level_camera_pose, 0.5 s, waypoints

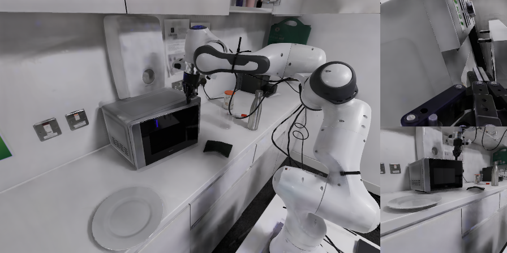R -10 362 868, -12 97 21, 44 24 -87, 0. Camera 626, 0 51 86, 100 0 0
R497591467488597521544524413000

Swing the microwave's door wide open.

R505594456490597521543524413000
